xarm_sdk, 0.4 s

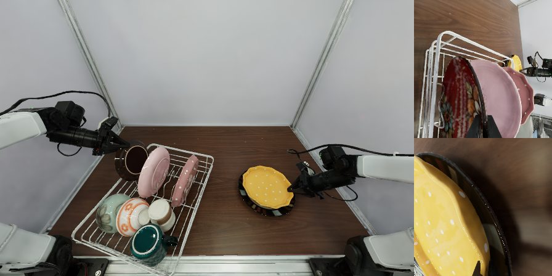R 245 -329 42, 21 56 -80, -20 -77 -60, 5. L 320 301 212, 30 -78 -55, -15 -61 78, 6. Camera -87 6 582, 77 0 -63, 0 -100 0
right.set_servo_cartesian([245.3, -329.5, 42.0, -142.9, -3.0, -16.8])
right.set_gripper_position(44)
left.set_servo_cartesian([320.5, 300.6, 212.0, 125.2, -17.3, 9.2])
left.set_gripper_position(54)

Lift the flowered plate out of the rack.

right.set_servo_cartesian([239.9, -326.2, 31.9, -143.5, -3.3, -16.4])
right.set_gripper_position(186)
left.set_servo_cartesian([329.3, 283.6, 273.7, 131.7, -19.9, 4.9])
left.set_gripper_position(0)
